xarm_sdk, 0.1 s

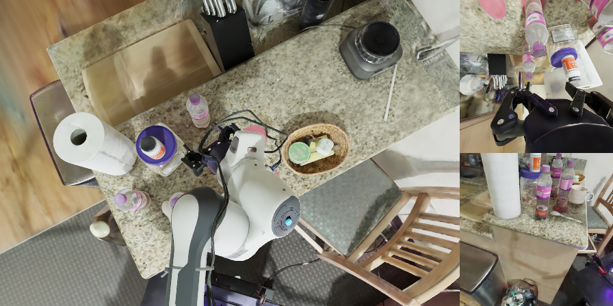R 631 196 302, 40 61 -68, -79 61 9, 87. Camera 487 80 1079, 16 5 -99, 28 -96 0
arm.set_servo_cartesian([631.5, 195.9, 302.4, 172.9, 46.5, -132.7])
arm.set_gripper_position(847)

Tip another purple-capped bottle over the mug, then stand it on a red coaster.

arm.set_servo_cartesian([682.0, 192.6, 279.9, 171.1, 47.7, -127.0])
arm.set_gripper_position(845)
